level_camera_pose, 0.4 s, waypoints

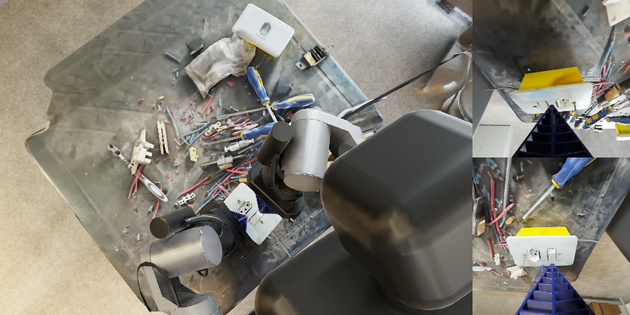R 54 1183 118, -18 96 -19, 73 0 -68, 0. L 14 1207 100, 34 90 25, -61 1 80, 0. Camera 1276, 0 98 19, 100 0 0
R514796279482596481573500432000 L504802275534590525439501580000

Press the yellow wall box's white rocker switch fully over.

R514796279482596481574500432000 L504804275534590525439501580000
